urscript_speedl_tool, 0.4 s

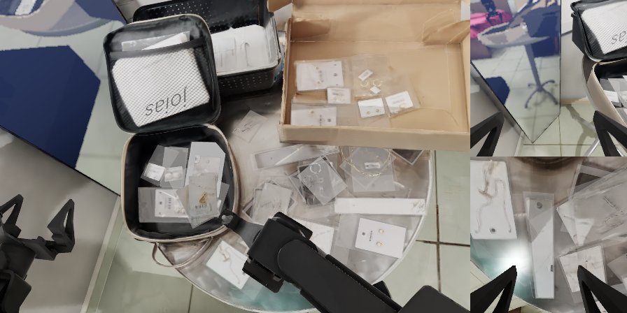R -14 708 41, 0 100 1, 55 -1 84, 69. L -432 633 126, 10 38 92, 99 1 -11, 99. Camera 750, -12 95 30, 99 13 0

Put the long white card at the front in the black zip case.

speedl(in_tool([-0.001, 0.004, 0.008, 0.00, 0.00, 0.00]), a=5) # right
rq_move(78) # right
speedl(in_tool([0.000, 0.000, 0.000, 0.00, 0.00, 0.00]), a=5) # left
rq_move(2) # left
